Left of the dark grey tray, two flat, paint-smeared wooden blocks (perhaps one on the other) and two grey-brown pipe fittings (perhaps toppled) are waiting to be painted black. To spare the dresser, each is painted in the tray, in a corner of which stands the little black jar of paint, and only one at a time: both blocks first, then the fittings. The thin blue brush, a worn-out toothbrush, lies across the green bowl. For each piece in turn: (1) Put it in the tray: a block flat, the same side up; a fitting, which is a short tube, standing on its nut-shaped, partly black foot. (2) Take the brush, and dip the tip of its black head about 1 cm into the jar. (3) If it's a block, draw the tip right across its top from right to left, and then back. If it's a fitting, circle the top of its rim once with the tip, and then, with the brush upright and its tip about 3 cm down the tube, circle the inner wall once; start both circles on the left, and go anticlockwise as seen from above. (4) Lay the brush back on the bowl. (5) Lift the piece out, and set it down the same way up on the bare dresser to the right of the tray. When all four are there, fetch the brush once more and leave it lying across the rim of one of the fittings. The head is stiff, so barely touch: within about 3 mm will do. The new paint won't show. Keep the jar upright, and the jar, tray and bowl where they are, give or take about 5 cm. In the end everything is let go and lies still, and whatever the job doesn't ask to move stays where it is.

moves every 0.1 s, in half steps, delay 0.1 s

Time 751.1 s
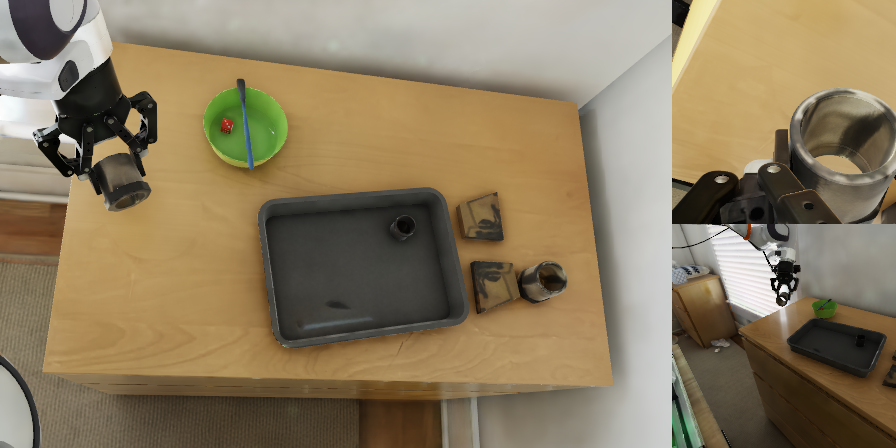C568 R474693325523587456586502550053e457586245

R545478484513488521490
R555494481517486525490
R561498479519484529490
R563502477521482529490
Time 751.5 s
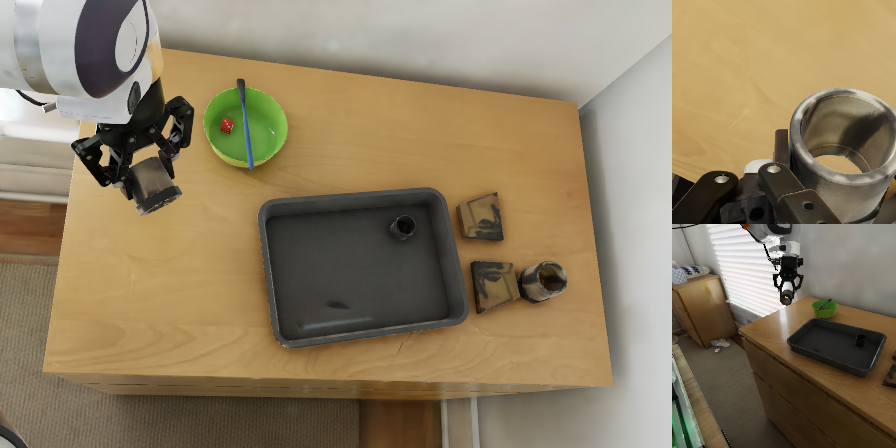C568 R485688322511594468580511559053e462570238

R563502479520482531490
R561504479520482531490
R561504479520484531490
R561502481520484531490
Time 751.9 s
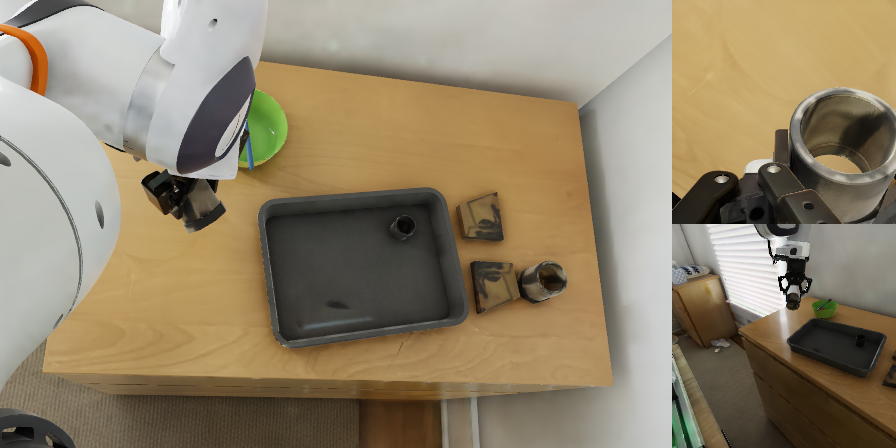C568 R497688318495598480569518570053e471560234

R561504481518482531490
R561502483520482531490
R561502483520482531490
R559502483520482533490
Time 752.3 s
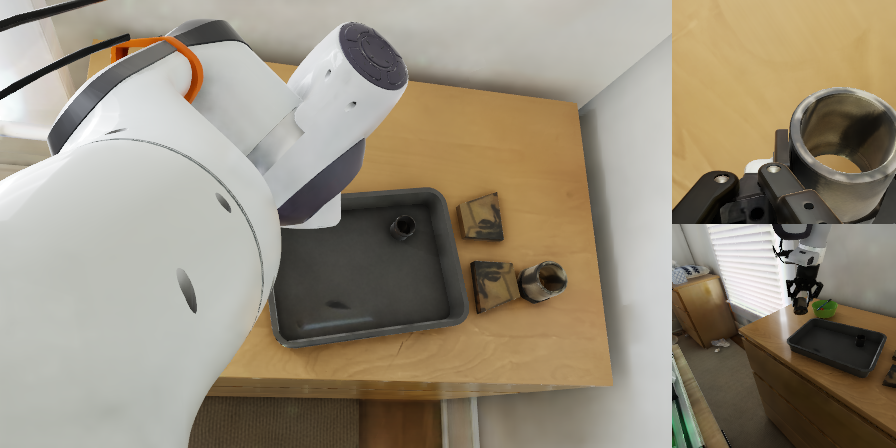C568 R512689314473596493554521582053e486555233

R559502483518484533490
R559502485520484531490
R561502485520482531490
R559502485518482531490
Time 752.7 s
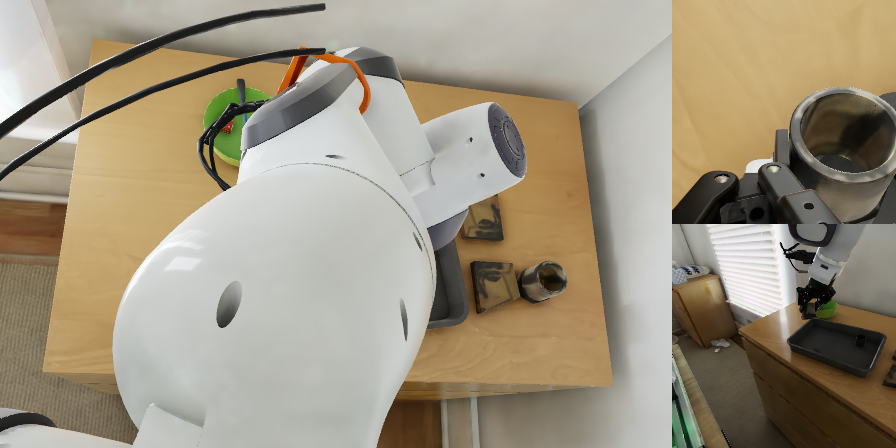C568 R525689310452588502539519590053e499556235

R563502485518482531490
R563502485518482531490
R561502485518482531490
R561504487518484531490
